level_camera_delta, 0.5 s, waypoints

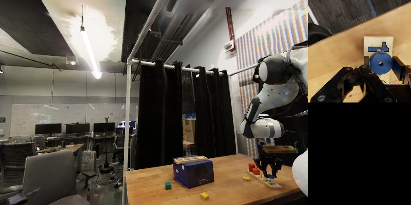R 641 339 758, 0 100 -1, -99 0 13, 37. Camera 392, 1 -14 99, 100 4 0

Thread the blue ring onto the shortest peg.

R497514491500499500464
